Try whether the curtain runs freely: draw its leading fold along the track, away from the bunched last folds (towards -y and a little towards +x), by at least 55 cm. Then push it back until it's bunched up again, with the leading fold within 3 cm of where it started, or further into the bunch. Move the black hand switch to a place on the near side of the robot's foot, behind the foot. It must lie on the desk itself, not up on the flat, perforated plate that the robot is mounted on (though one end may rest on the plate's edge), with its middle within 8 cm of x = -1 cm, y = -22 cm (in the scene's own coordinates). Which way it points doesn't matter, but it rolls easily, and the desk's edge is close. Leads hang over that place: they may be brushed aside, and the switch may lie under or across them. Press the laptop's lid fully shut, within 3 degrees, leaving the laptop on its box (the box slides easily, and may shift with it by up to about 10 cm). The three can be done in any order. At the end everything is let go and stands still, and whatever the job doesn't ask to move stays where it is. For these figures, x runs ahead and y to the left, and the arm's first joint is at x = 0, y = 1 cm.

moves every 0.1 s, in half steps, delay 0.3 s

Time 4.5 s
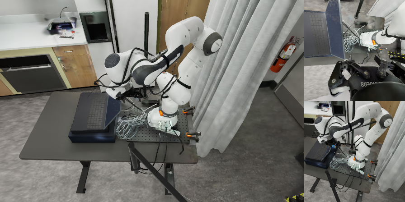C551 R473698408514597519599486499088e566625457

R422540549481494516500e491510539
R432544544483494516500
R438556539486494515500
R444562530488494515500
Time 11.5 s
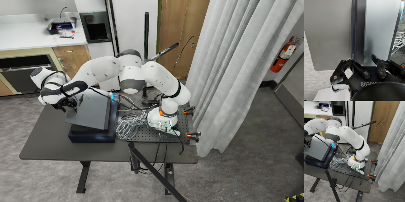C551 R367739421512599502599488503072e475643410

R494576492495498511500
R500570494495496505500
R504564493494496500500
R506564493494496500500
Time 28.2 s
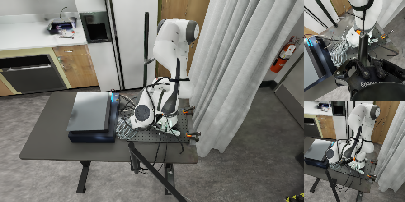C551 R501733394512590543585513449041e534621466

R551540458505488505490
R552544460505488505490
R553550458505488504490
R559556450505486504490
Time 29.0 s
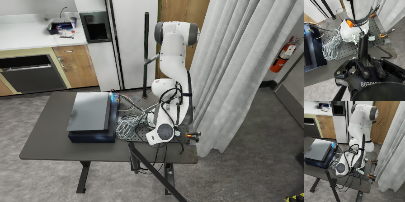C551 R517746381501589546593517466041e530616447

R544552462507490504490
R543560464507490504490
R541566465507488504490
R544576462508486502490
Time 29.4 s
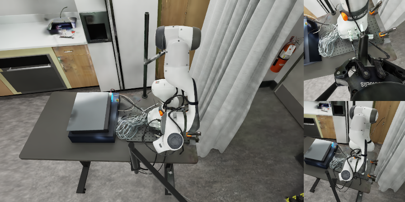C551 R524754377496588548595518474041e531615434

R537560471508490502490
R535568472508492502490
R530576473508492502490
R530582473508490502490
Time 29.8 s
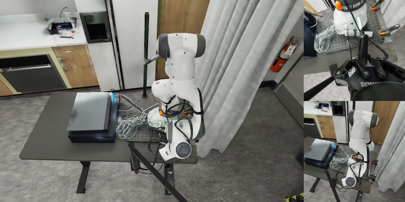C551 R529763373492586549596520482041e533616420

R527570478508492502490
R521566483506494502490
R516558486
R513552489504498501490
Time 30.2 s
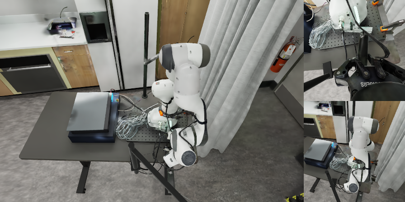C551 R533773370488585551597521488041e536619406

R513544491
R513536491e501524459
R510530492e499520466
R508524494
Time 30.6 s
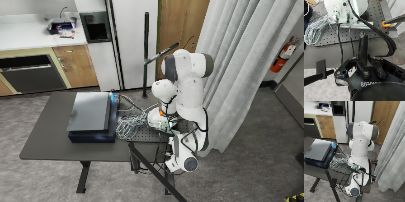C551 R534781368486584553597521492041e538624396

R504520495499500502490
R502520494
R502520494
R502514494
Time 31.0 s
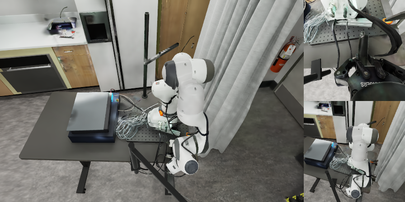C551 R536786368487583554598520493041e539627391

R499510496
R499504496
hold
hold
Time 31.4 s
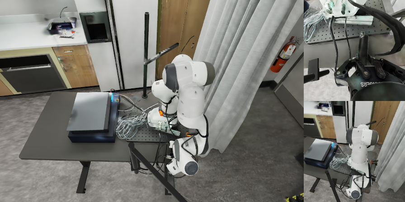C551 R536788367487583554598520493041e539628389

hold
hold
hold
hold
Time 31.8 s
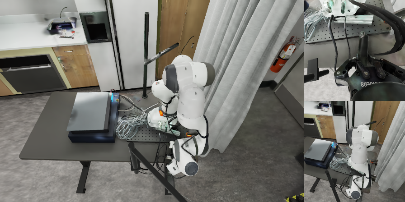C551 R536789367487583554598520493041e539629388

hold
hold
hold
hold
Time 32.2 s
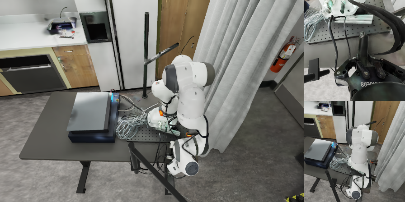C551 R536789367486583554597521493041e539629388

hold
R501500502502500501523
R501500502502500501523
R501500502502500501523
R499500502502500501515
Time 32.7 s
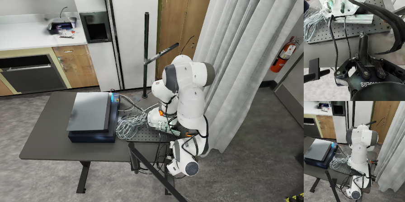C551 R536789367486583553597522493041e539629388

R499500502502500501506
hold
hold
R507452498
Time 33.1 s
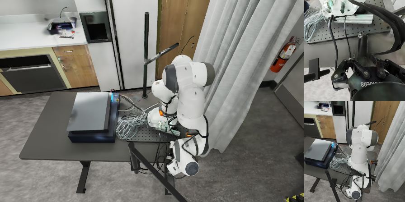C551 R536789367486583553597522493064e539629388

R516404494502502499500
R540368496501506496500
R562344502500510492500
R592350519499514487500
R613366535502518486500
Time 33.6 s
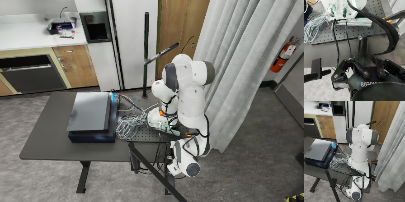C551 R536784367485582556597522493064e539627391

R615402544502518484500
R609430548504516486500
R598452550504516486500
R572470540503512490500
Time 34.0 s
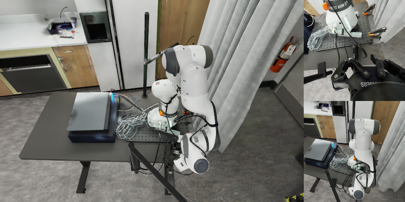C551 R549764367492581558597518487064e539620406

R572476540503512490500
R577478544505514489500
R589476547506516487500
R572478540503514490500
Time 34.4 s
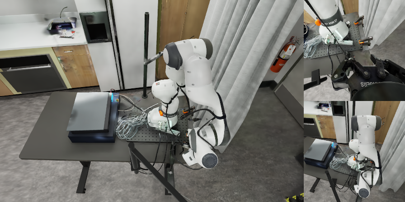C551 R561757372499579561597515482064e540618413

R574480541503514490500
R577480544505514491500
R586478548505516489500
R570482540505512491500
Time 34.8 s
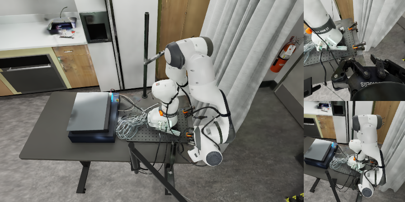C551 R573754377506577564597511477064e541617414

R571484542505514491500
R575484545505514489500
R584484550505516489500
R568486541505514491500
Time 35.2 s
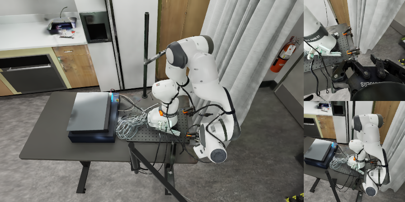C551 R584752382513574566596508472064e542617416

R569486542504514493500
R573486543505514491500
R582486547506516491500
R566490541504514493500
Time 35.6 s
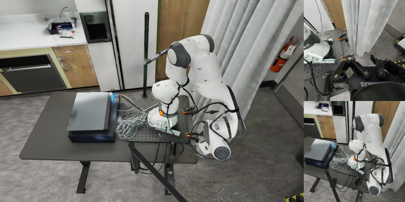C551 R594751387519571568595506468064e544617417

R568492541504514493500
R569492542505516491500
R579492544505516491500
R563498536504514495500
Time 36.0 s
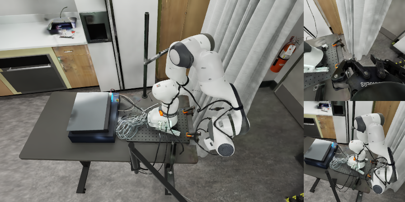C551 R606749394525566570593504463064e545617418

R565500536504514495500
R571500538504516495500
R580500542506518493500
R563504534504514495500
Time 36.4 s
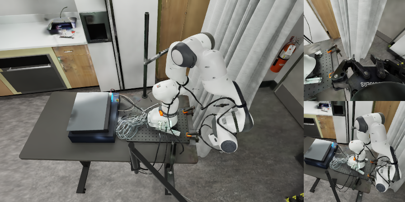C551 R617746401531562572591502459064e547617419

R565504536504514495500
R569502537505514495500
R580500542505516495500
R566504532503514497500
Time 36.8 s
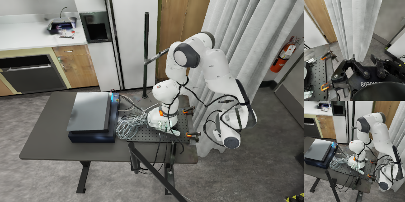C551 R626745407536558573590501456064e548617419

R567502535503514497500
R571498536505514495500
R580496541508516494500
R566500531505514497500
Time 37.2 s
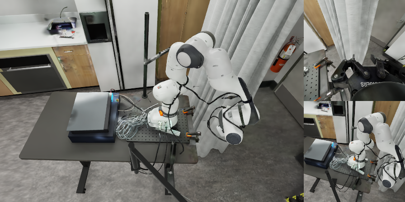C551 R636743415541553574588500452064e551618420

R567500535505514497500
R571500538505514497500
R577498546505514497500
R563502536502512499500
